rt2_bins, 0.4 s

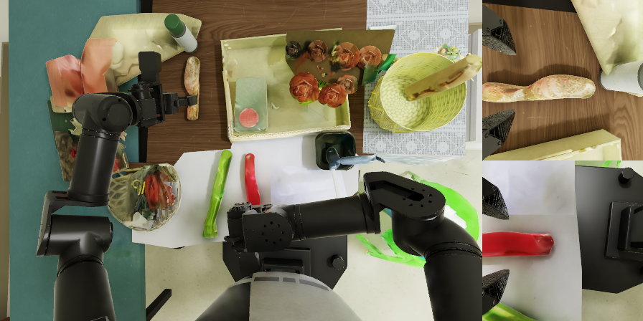R 165 92 58, 2 0 -100, -12 99 0, 72. L 519 321 89, 33 -2 -94, -6 -100 0, 76. Camera 303 -6 934, 2 15 -99, 0 -99 -15

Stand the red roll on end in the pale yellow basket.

0 128 128 117 128 128 128 58 128 128 128 128 128 128 45
